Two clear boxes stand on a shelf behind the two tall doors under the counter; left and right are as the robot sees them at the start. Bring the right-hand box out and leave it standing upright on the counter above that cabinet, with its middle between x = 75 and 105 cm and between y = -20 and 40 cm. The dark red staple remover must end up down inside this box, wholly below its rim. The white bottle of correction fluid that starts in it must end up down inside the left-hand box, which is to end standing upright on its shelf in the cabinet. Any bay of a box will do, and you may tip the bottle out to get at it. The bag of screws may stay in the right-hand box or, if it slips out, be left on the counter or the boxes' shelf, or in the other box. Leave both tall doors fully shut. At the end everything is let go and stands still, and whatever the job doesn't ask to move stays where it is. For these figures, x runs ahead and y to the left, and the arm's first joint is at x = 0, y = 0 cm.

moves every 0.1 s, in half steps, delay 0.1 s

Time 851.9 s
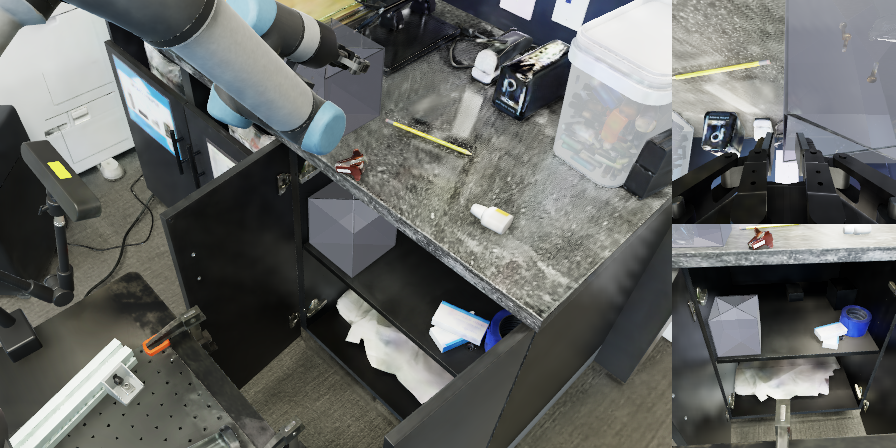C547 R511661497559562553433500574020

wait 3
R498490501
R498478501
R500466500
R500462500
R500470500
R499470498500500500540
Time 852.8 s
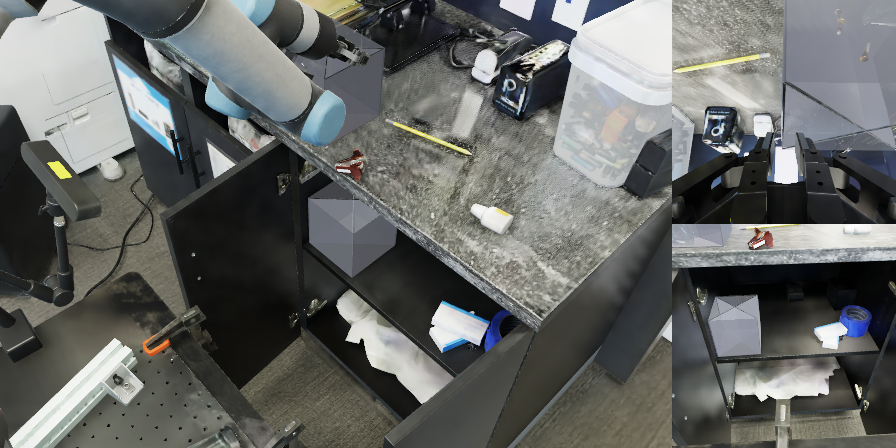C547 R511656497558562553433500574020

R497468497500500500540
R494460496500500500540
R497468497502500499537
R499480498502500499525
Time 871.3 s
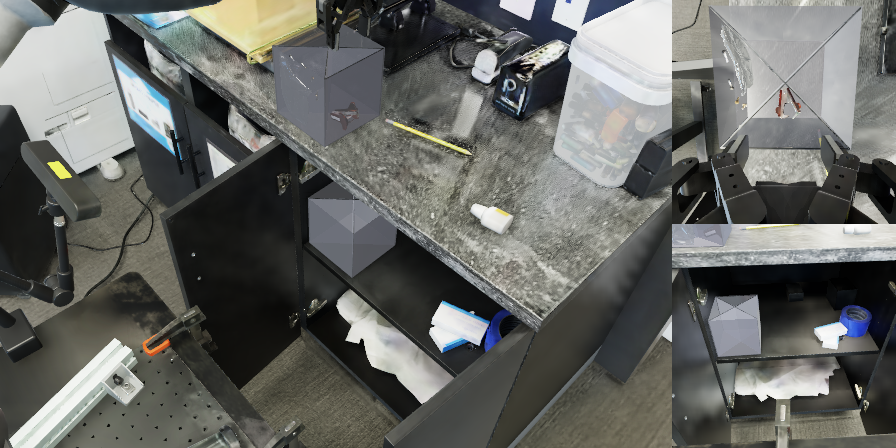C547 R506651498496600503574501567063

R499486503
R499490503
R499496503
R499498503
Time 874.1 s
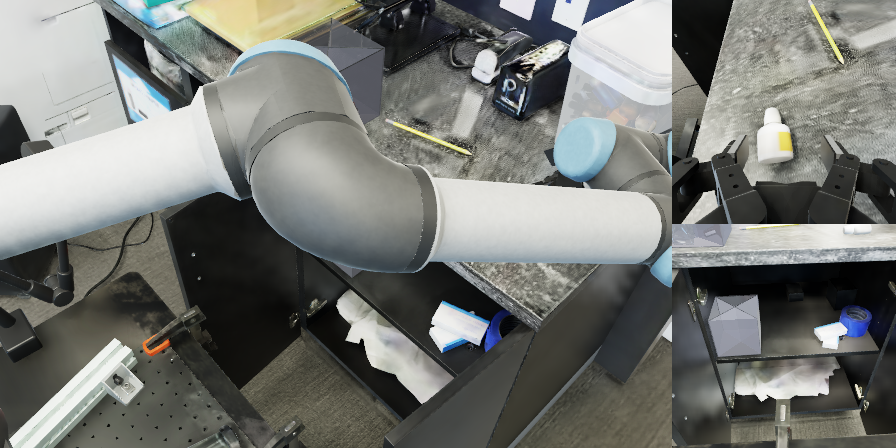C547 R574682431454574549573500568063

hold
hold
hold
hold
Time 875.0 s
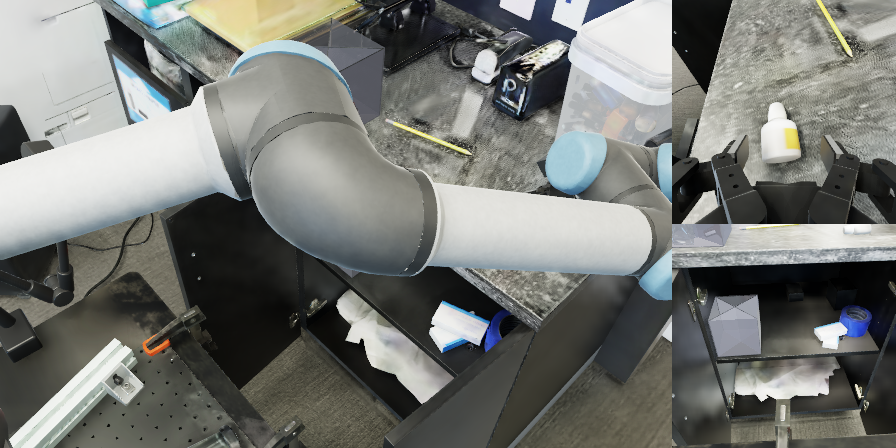C547 R572687430454574549573501568063

R492514507
R493514511
R492514513
R491512511
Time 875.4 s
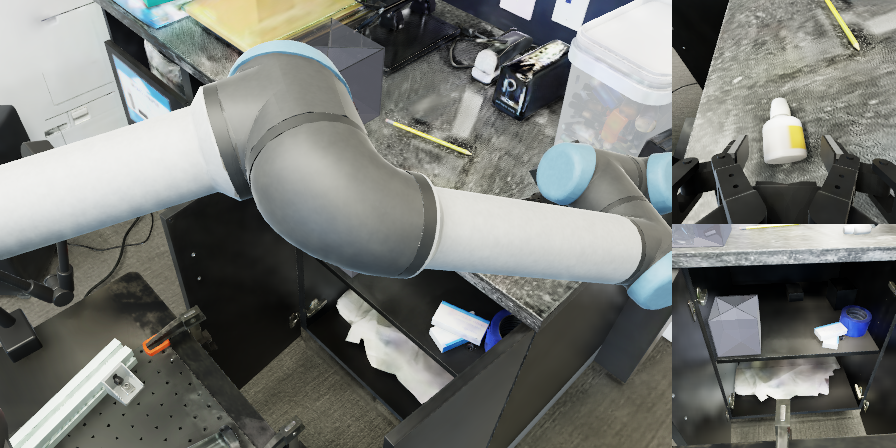C547 R571692430454574549573500568063

R492508509
R494508508
R494510508
R492512509
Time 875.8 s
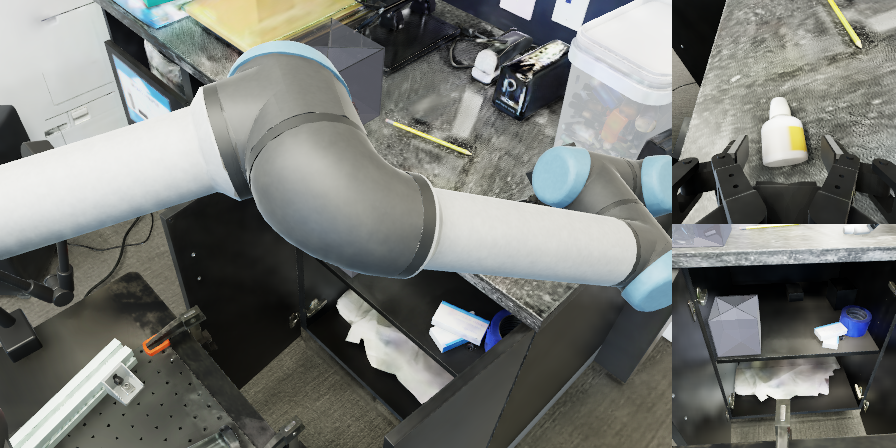C547 R570693431454574549573500568063

R494506508
R494502508
R496502508
R496502506
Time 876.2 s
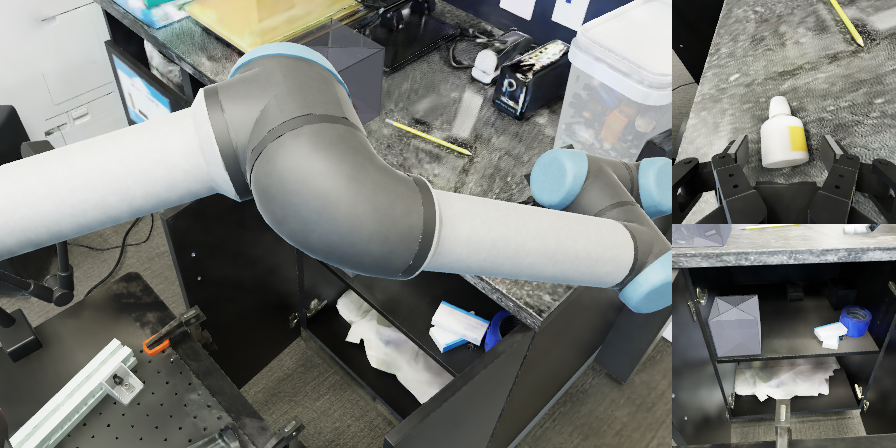C547 R570694431454574549573500568063

R496500506500498500460
R496500506500498500460
R499498504499500498460
R499500503499500498460
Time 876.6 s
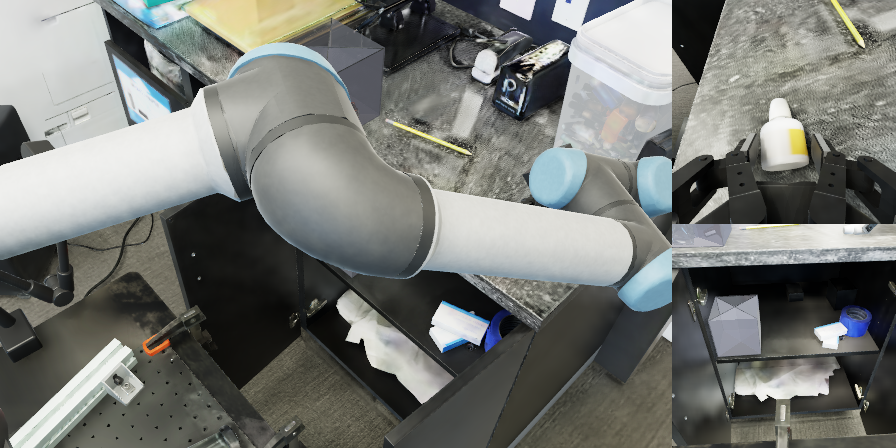C547 R570694432454574549573500568044

R498500501500500500460
R498500501500498500461
R500500500500500500461
hold
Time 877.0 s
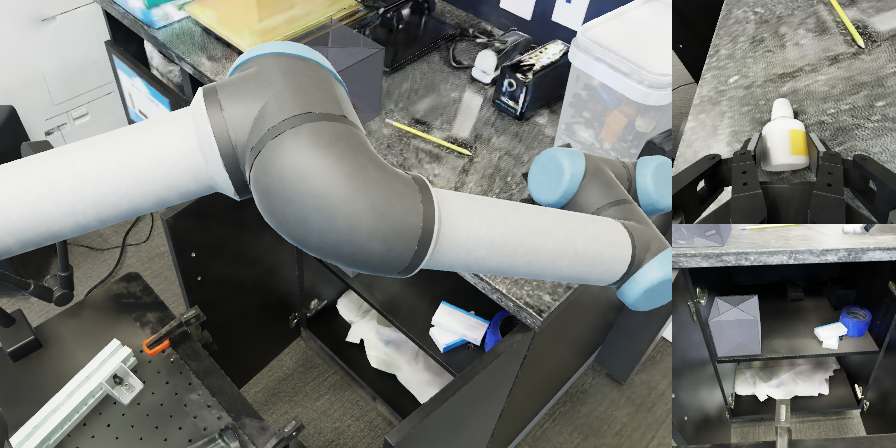C547 R569694432454574549573500568039

hold
hold
hold
R497488499
R497476497
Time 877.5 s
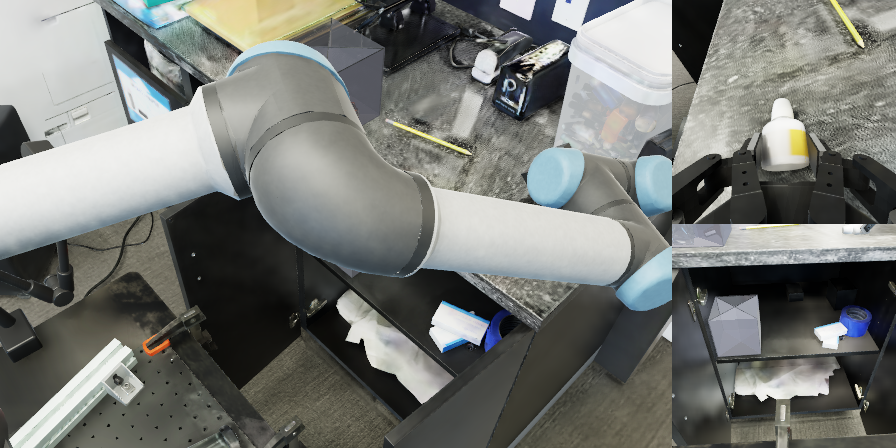C547 R569695432454574549573500568039

R496466495
R498462494
R498460494
R501466496
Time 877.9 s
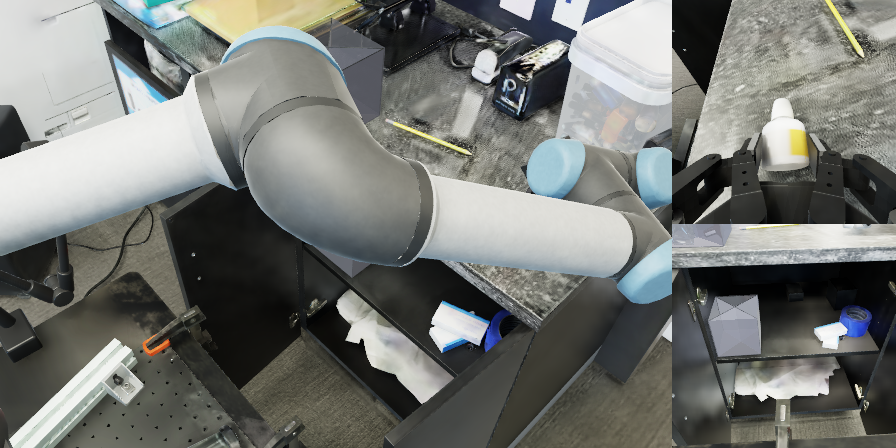C547 R568691432454574549573500568039

R503478497
R505488496
R505490496
R505490496
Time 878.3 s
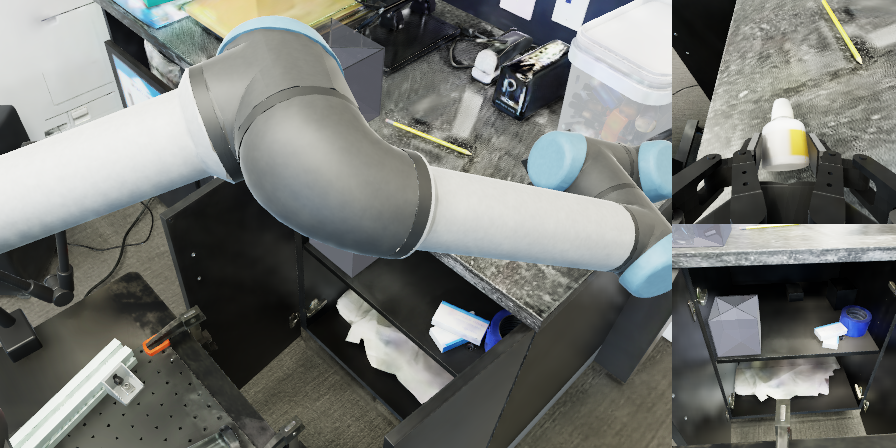C547 R568688432454574549573500568039

R504492499
R502496499
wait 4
R498500501499498498490
R495500504502492493490
R486500509505484484490
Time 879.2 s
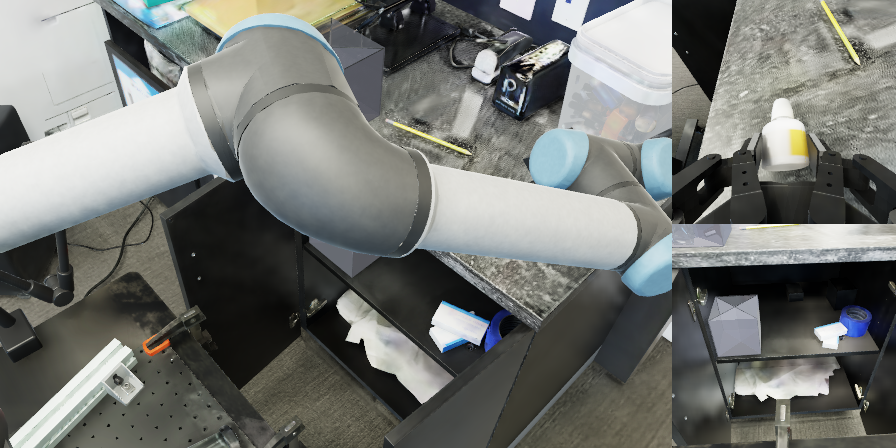C547 R568687431455575549573499569039

R475502514511474475490
R464500518513468469490
R454500519515460462490
R443496520515454455490
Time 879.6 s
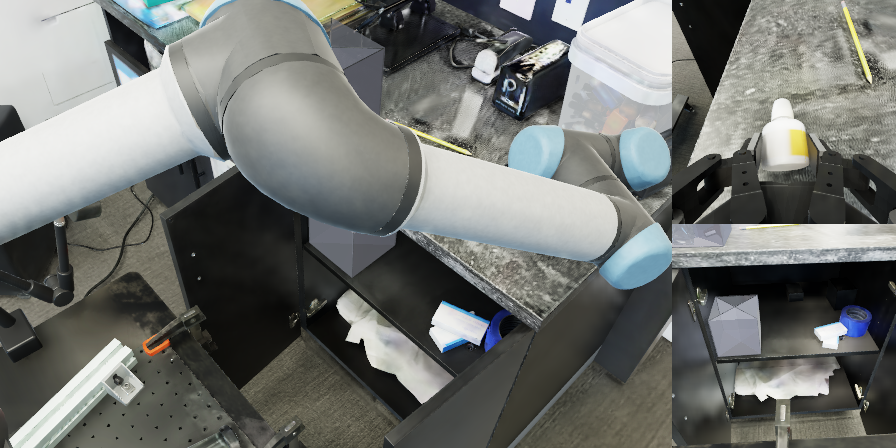C547 R564687433459578547559484579039

R433494519518448450490
R424490518517446448490
R412486514516442446490
R404482510515440447490
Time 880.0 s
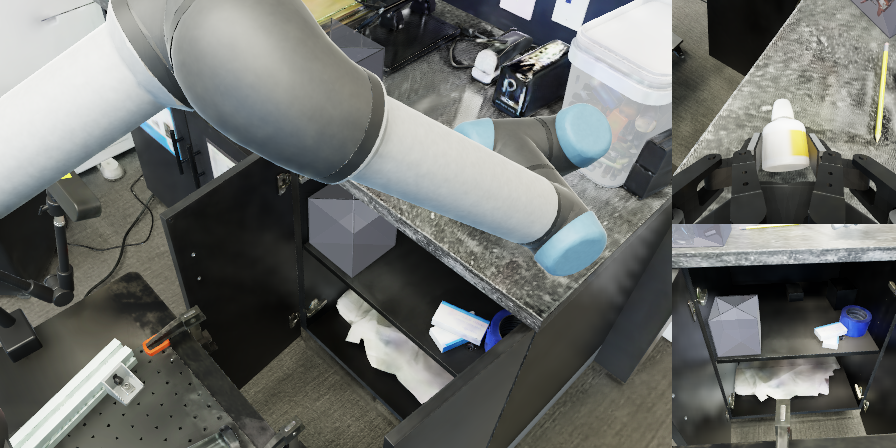C547 R552686435471585544523461589039

R396478504514440445490
R392474499512442446490
R389472494510444446490
R390470491507444451490
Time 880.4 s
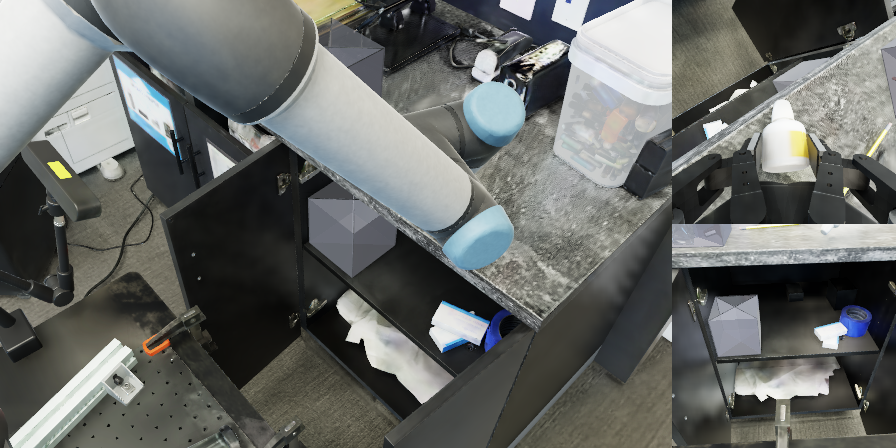C547 R536682435483589543480454586039

R395470487506448454490
R403470485504454459490
R411474484503462463490
R426478486501468470490
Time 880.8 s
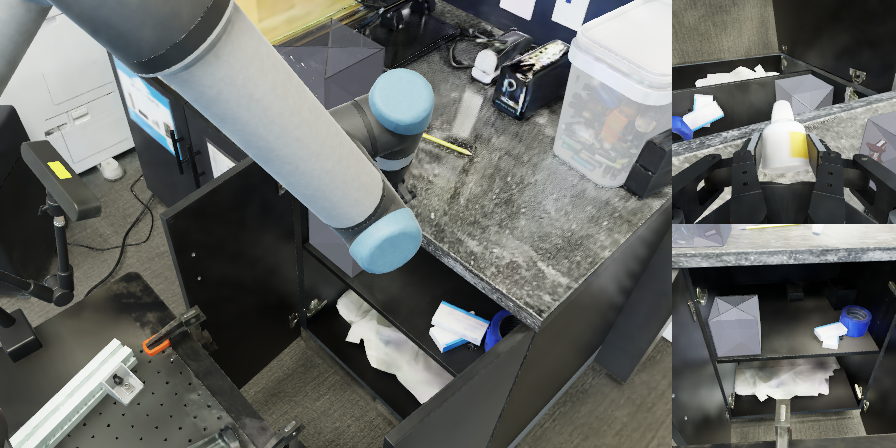C547 R515676432497590544437464569039

R444482491502476479490
R465490495500484487490
R481496500501494496490
R492500502
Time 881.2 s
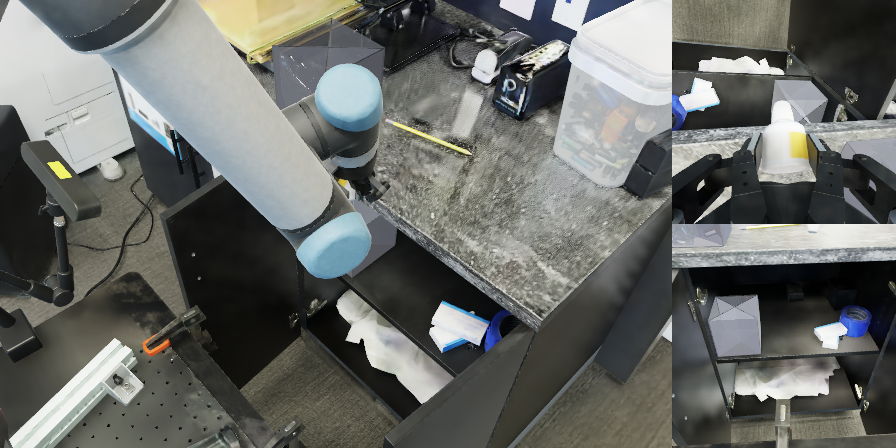C547 R506673429502590544424473560039

R497502503
R497502503
R497502503
R497502503
R497502503
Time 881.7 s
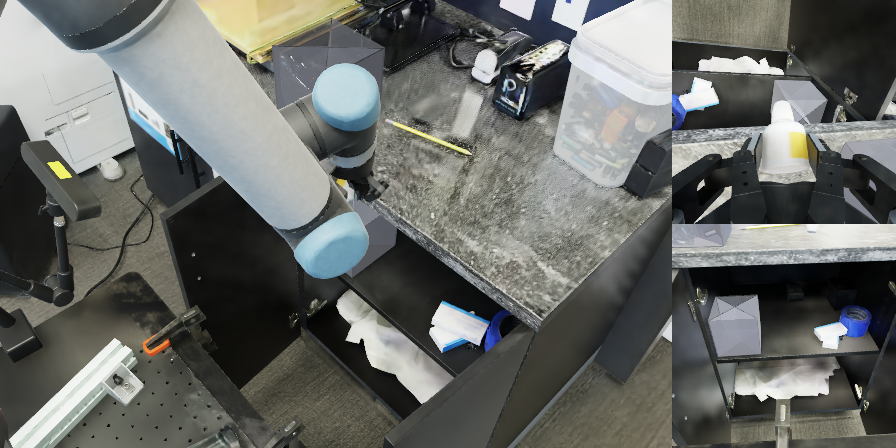C547 R505673430503590544424473559039

hold
hold
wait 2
R496518508497498499490
R484558528494494494490
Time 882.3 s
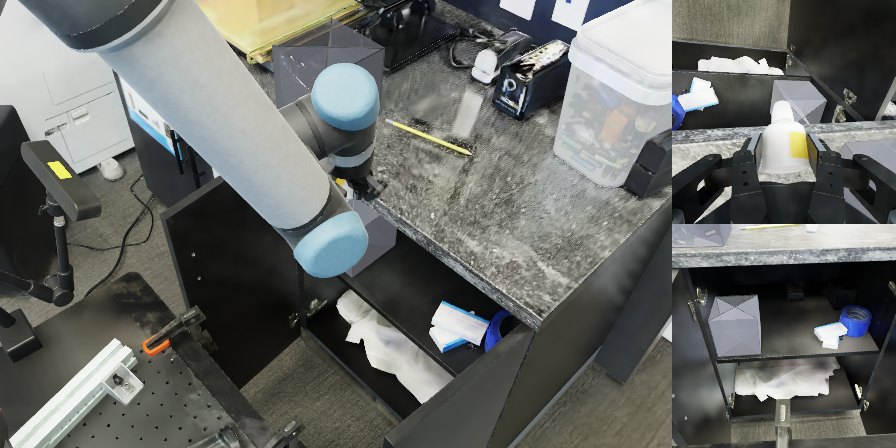C547 R505673430502590544424473559039

R465614553489490487490
R441662571488486481490
R417690575487486479490
R399698566486486477490
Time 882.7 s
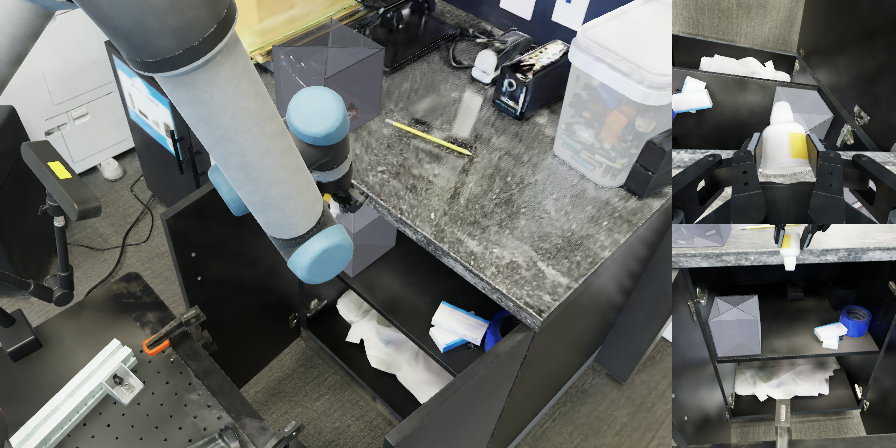C547 R498694440508592539418484555039

R392684549489488478490
R402650529492488482490
R433596513496492489490
R470542503498496494490
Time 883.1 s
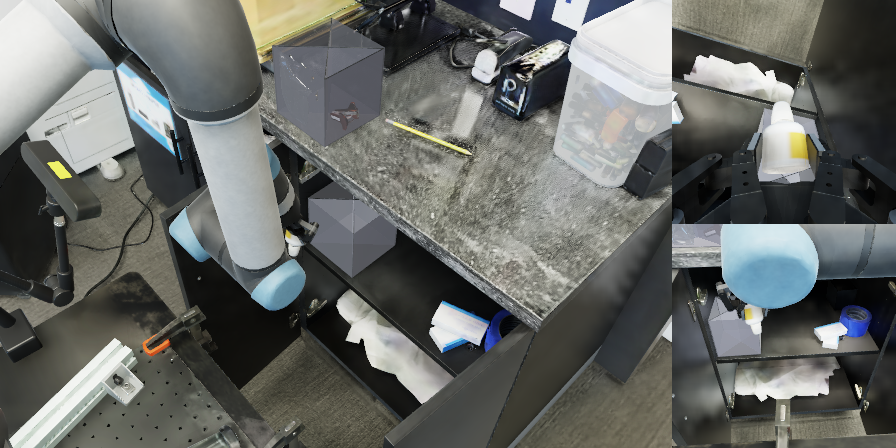C547 R480725449517592534413498549038

R494512500
hold
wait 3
R507504508501502497490
R527512540510506493490
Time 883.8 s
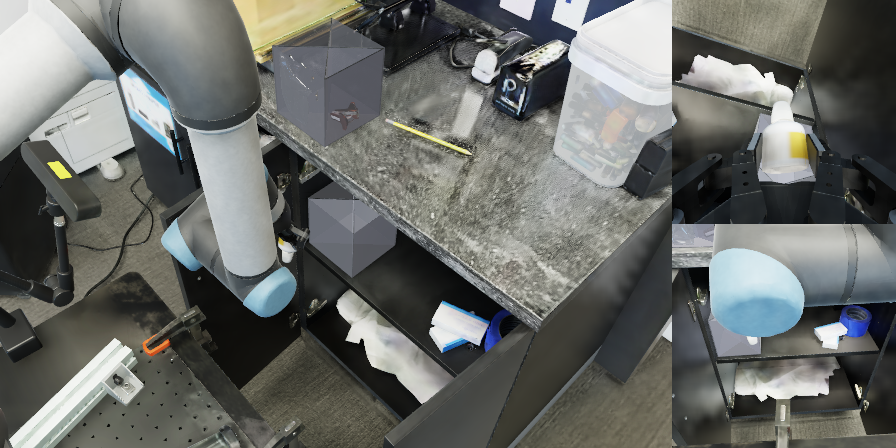C547 R478729449518592534412500548038

R550524578520508485490
R567532611533512479490
R568534625541514476490
R559530626545514475490
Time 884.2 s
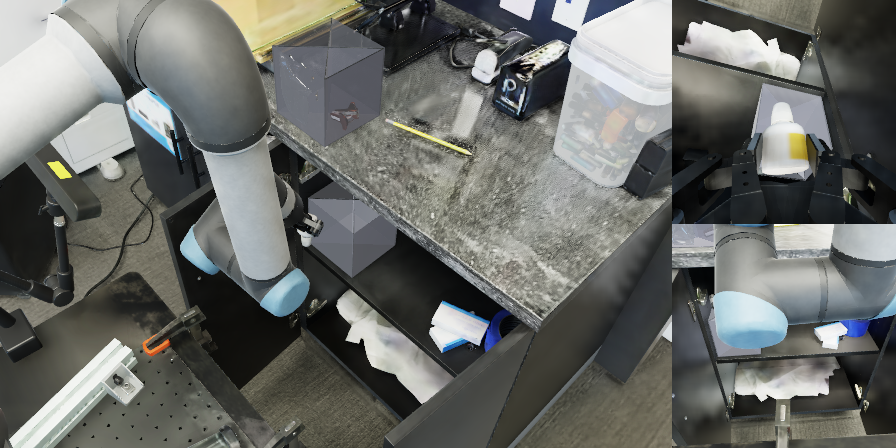C547 R487733464530584546415501553038

R543526614543512478490
R526520593540510481490
R513514567536508486490
R504508539523504493490
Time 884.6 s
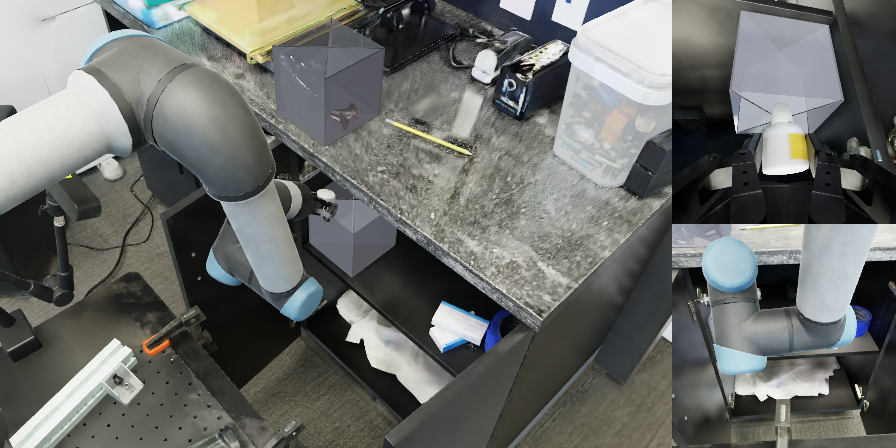C547 R495737484544563563420497559038

R500504515510502497490
R499502503
hold
hold
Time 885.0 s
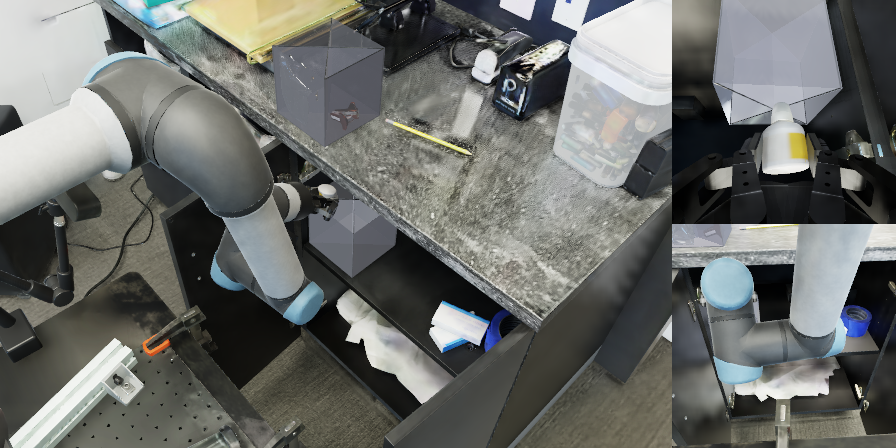C547 R496737487547558567420494560038

hold
R505504509
R514508519501502502490
R519510526501502504490
R520510523499502504490
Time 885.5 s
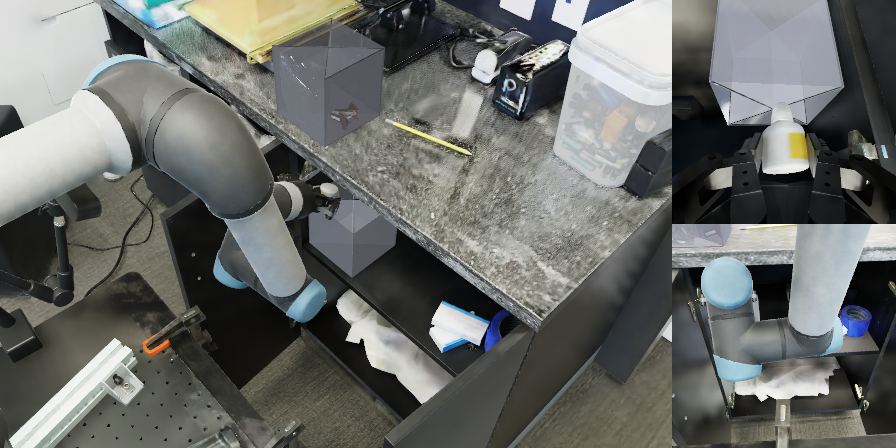C547 R497738489547558567421494561038

R514508519
R516512516497502505490
R513518515498502507490
R512526511494504508490
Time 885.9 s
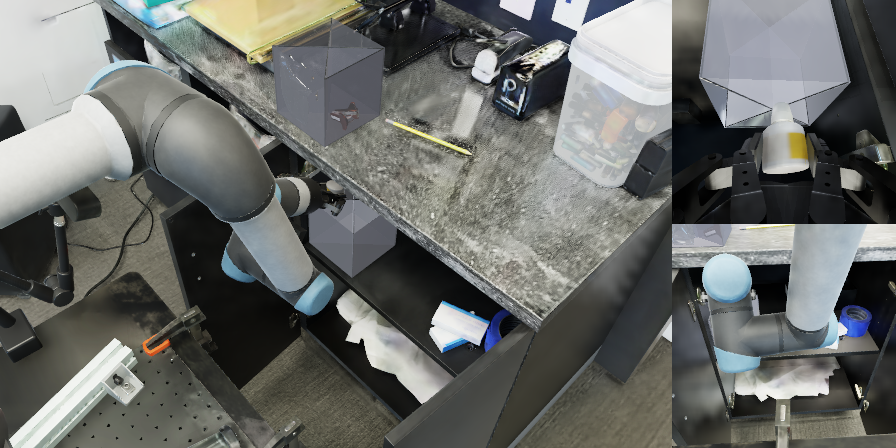C547 R500740493546560566422492561038

R508530506492502509490
R505526503492502507490
R503526501492502509490
R504528501490504509490
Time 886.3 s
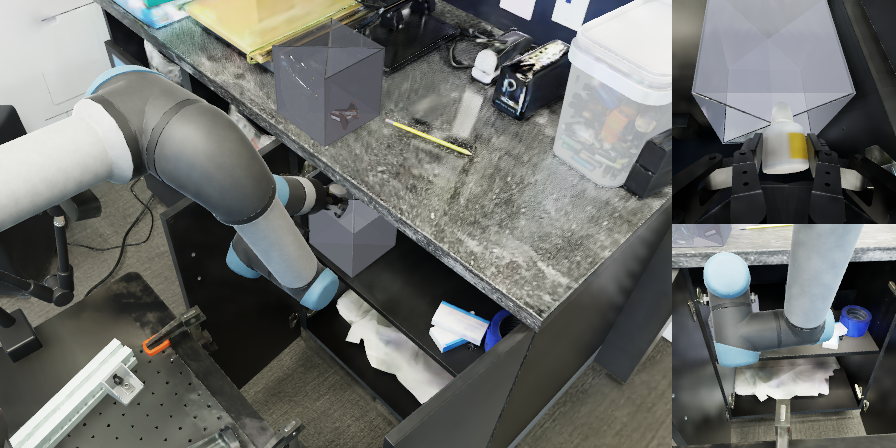C547 R501745495543565563423491563038

R503534501489502512490
R503534501490502509490
R502532499490502509490
R504524499494502506490
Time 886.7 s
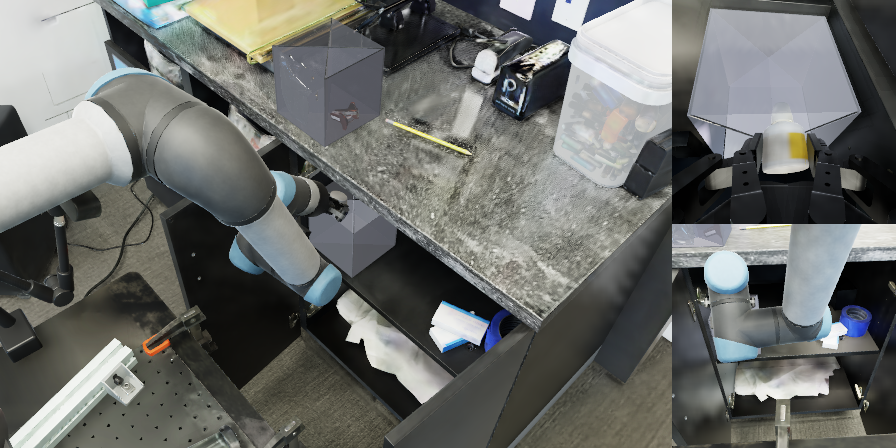C547 R501750495540570559424490564038

R502518499496502506490
R502514499497502503490
R502514499495502504490
R502512499
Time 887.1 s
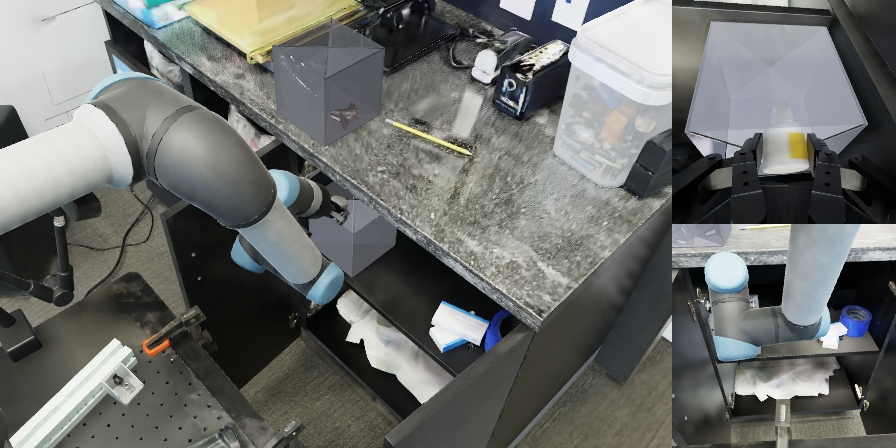C547 R501754495538574555425490566038

R500510500497500503490
R500506500
hold
R503498501500500500514
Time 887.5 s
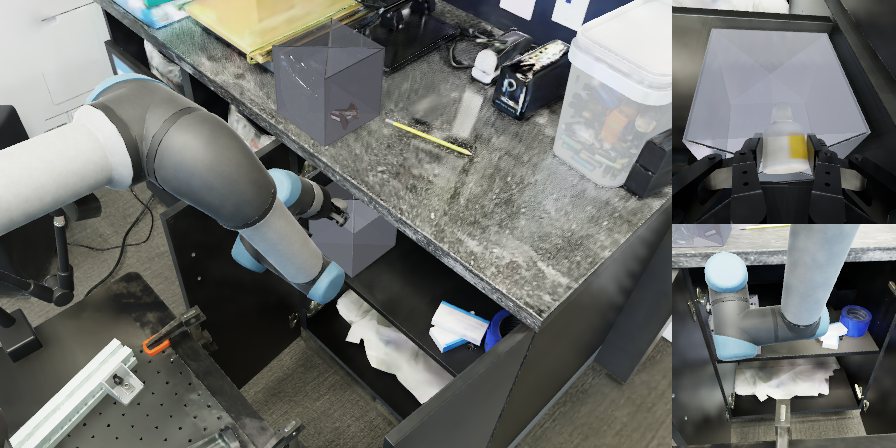C547 R501755495537576554426490566038

R502500499500500500509
R502500499500500500509
hold
hold
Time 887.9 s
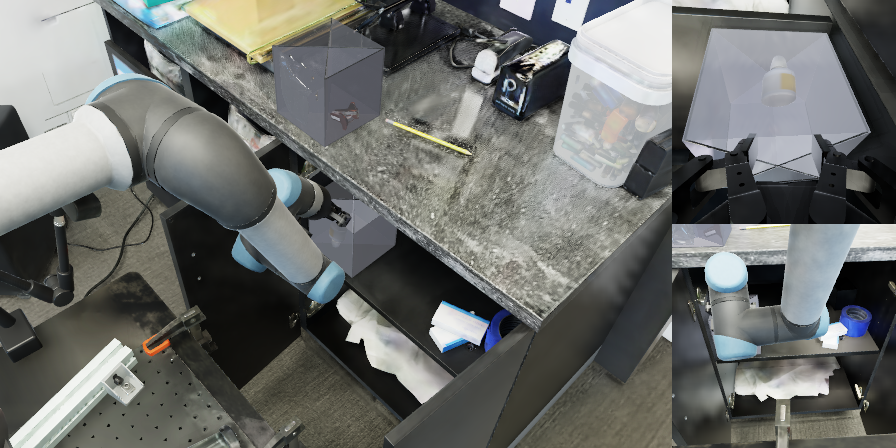C547 R501755495537576554426490566048

hold
hold
hold
hold
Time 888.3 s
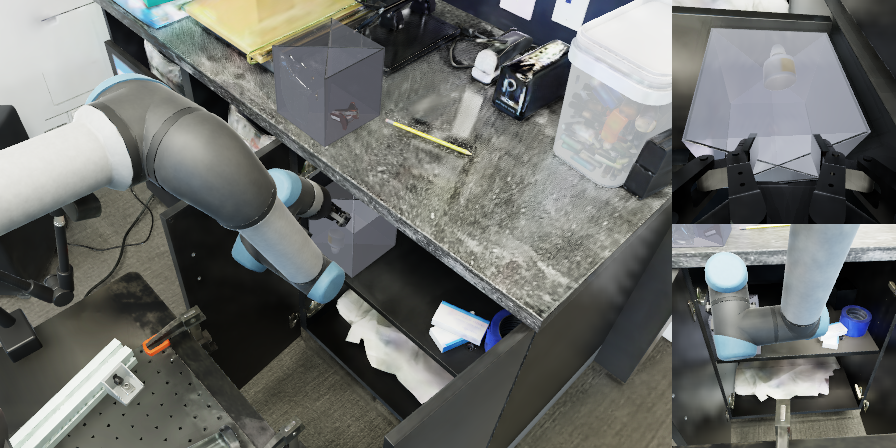C547 R501755495537576554425490566047

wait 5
R500488500503500497500
R500474500506498494500
R500464500510498491500
R500462500511498488500
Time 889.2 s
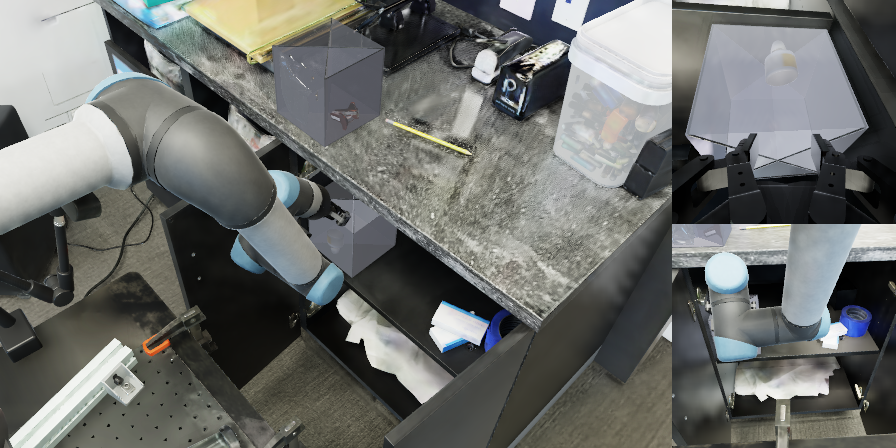C547 R501753494538574556425490565047

R501460502511498488500
R501460502511498490500
R501468504508498493500
R500472500506498494500
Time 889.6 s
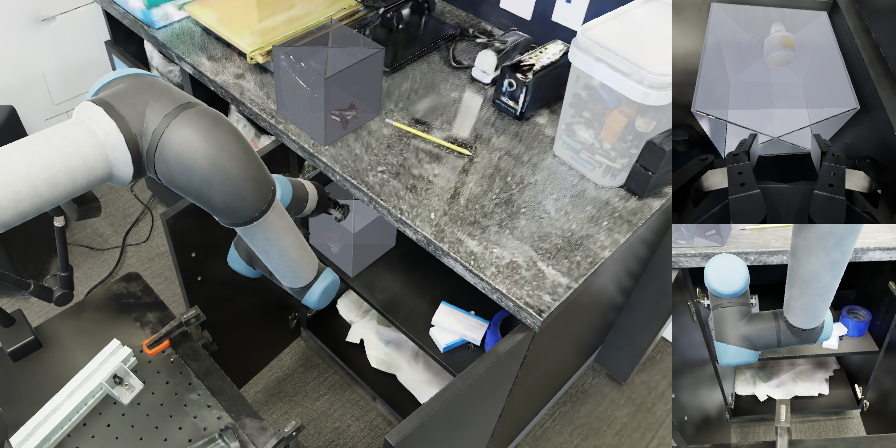C547 R501748494542567561423490564047

R499470498506498494500
R497464497510498491460
R494462496510500491460
R494464496510500491460
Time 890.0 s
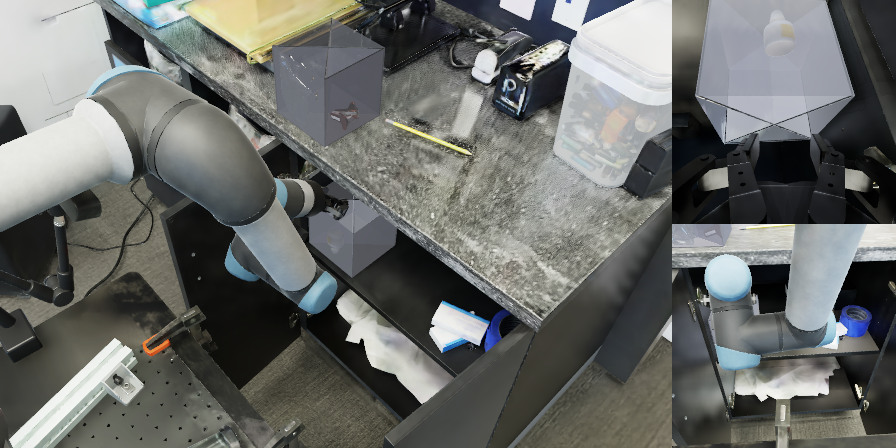C547 R500743493544562564422491562038

R496474499504500494469
R499484503503498497483
R499492504500500500494
R499492504
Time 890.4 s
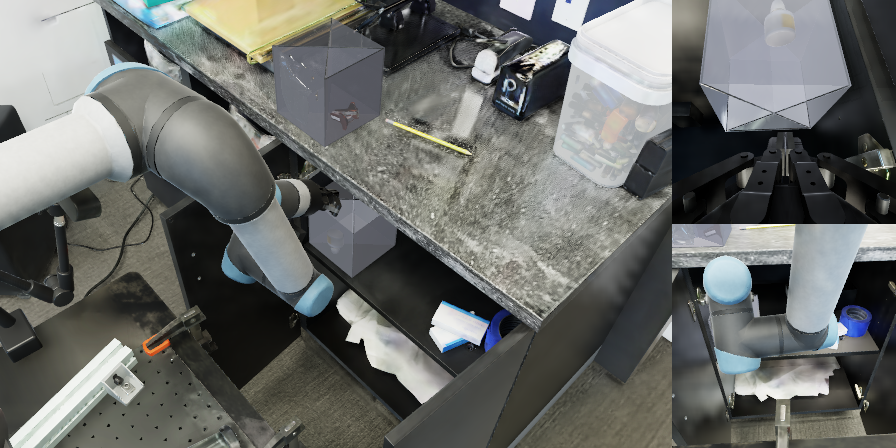C547 R500740492546559566422492562001

R499494504
R499492504
R499494503
R499496503
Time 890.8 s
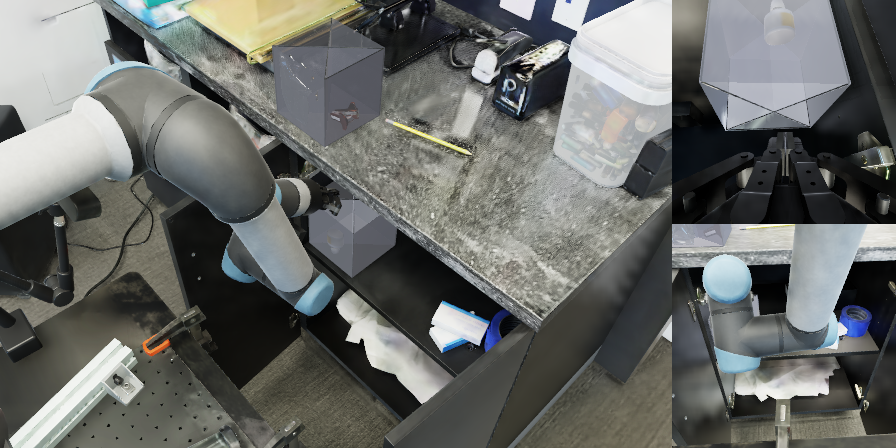C547 R500740493546559566422491562001

hold
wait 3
R498498494499502503499
R490496476497512509499
R479492448492524520499
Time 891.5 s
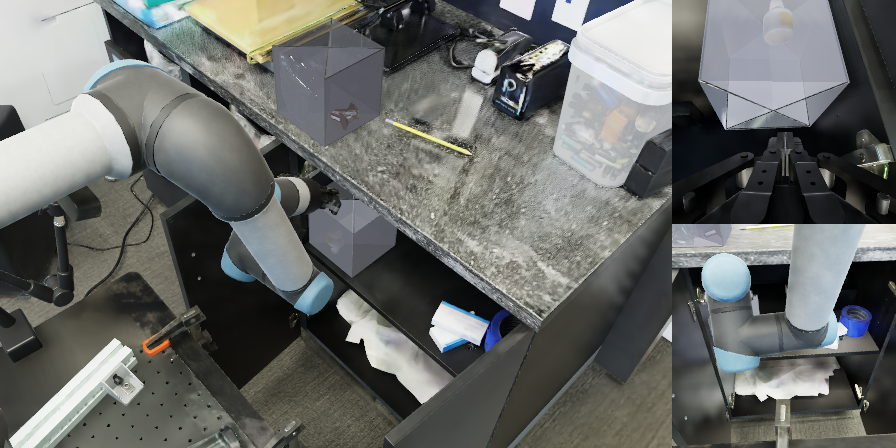C547 R499739492546560565423491563001

R465486419486536528499
R454478395483542531499
R444470377481546531499
R439462368481546527499
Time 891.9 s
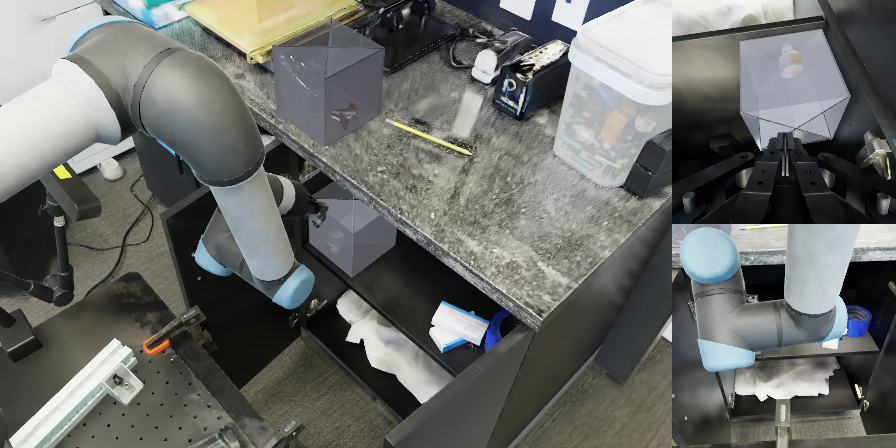C547 R492737476548573548441486580001

R438460373481542521499
R447464393485534513499
R465476429490522509499
R485488467495510504499
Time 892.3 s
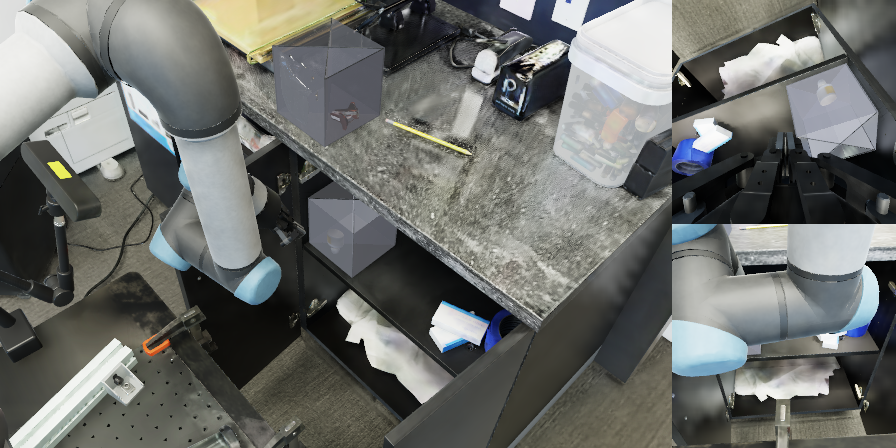C547 R482730455547583528465489593001

R498498492
hold
hold
hold
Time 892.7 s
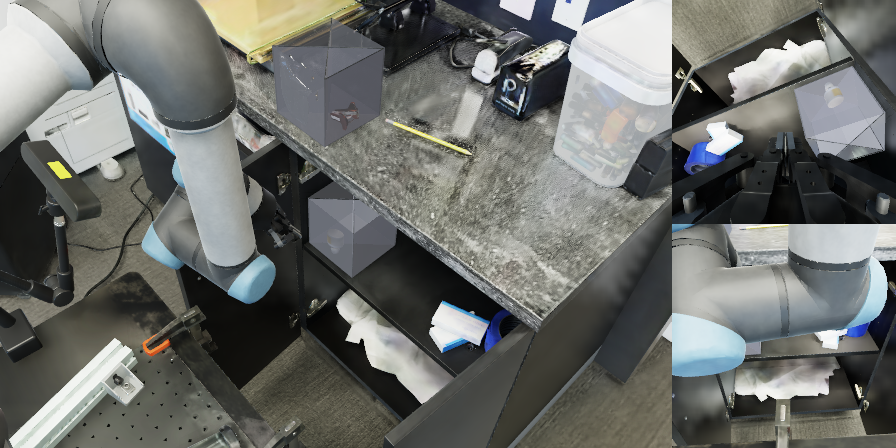C547 R481729452547584525467490594001

hold
R493490511
R479462540500502500499
R456420579
R432378610502506499499
R407348622501506497499
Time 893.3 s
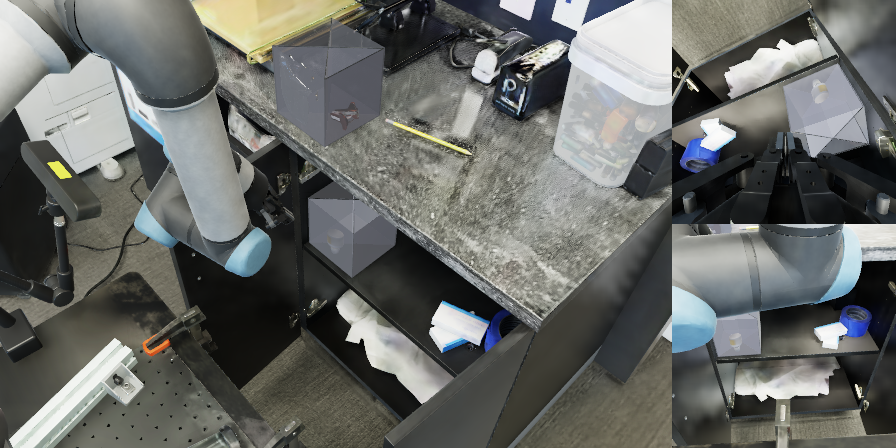C547 R476720461548584525468490594001

R391334617501506496499
R387338599503504495499
R402364574
R432408545
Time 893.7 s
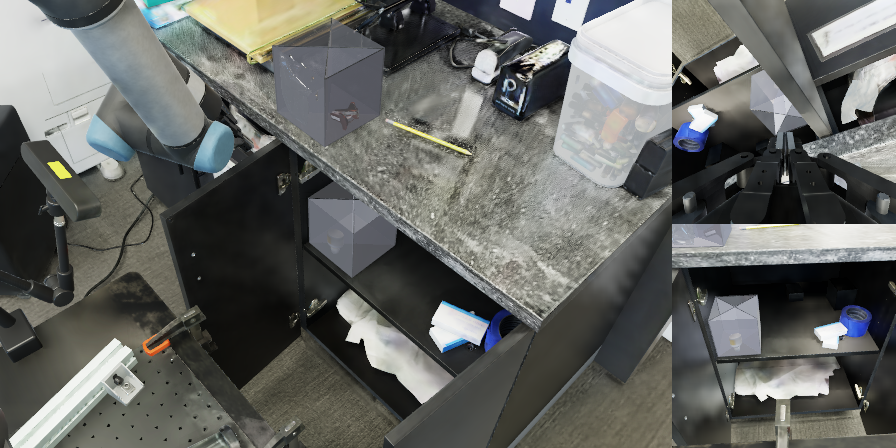C547 R456692481550583523471491595001

R469458521
R492488507
hold
hold
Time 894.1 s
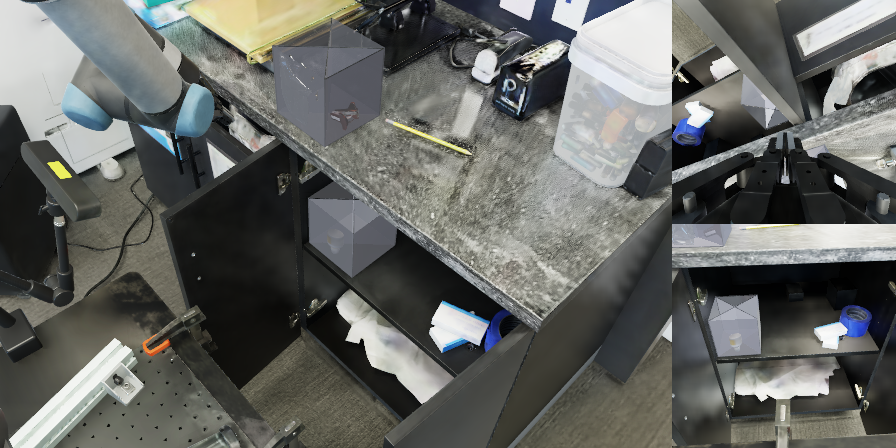C547 R450684485550583524471490595001

hold
R494536502497508503499
R480620502487524511499
R465694496478538516499
R465684488479536513499
R479600488489520506499
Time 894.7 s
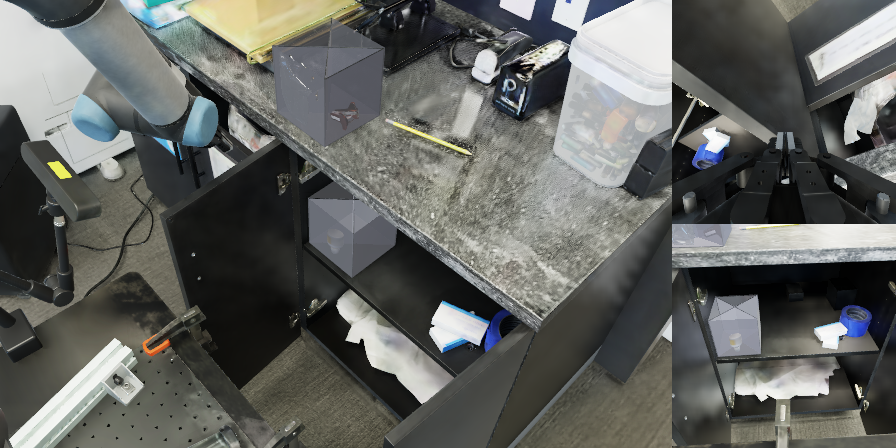C547 R446705485548588509487497599001

R493532492496506501499
R499506496
R499506496
R499504498
R499504498
R499504498
R499504498
hold
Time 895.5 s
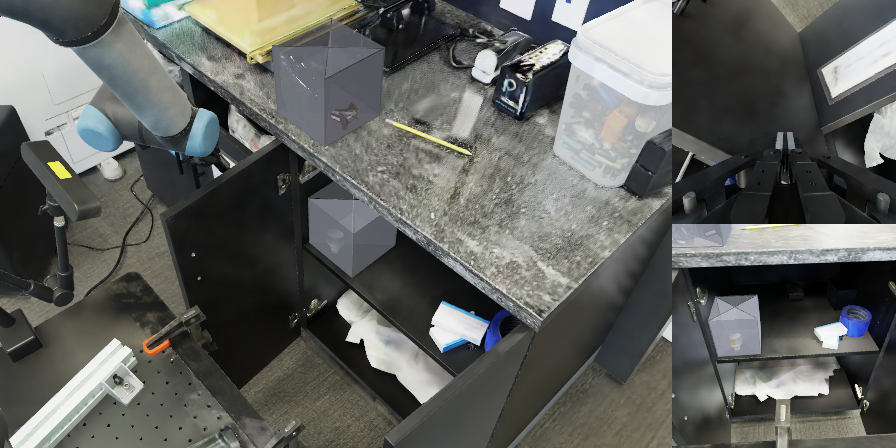C547 R445713484547588503493500600001

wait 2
R508502491
R516502484
R524502478
R527498479
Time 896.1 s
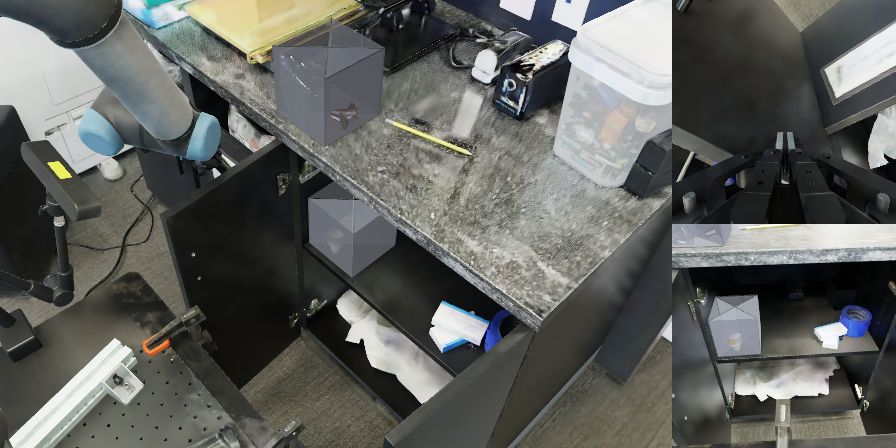C547 R446714482547588503493500600001

R529496478
R529496478
R531496478
R521494487
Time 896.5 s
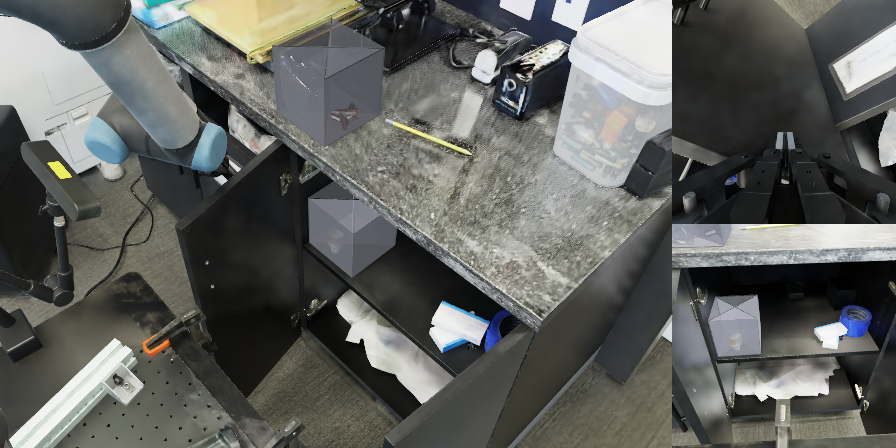C547 R450715478547588503492501600001

R524494488
R526494490
R535496485
R535496485
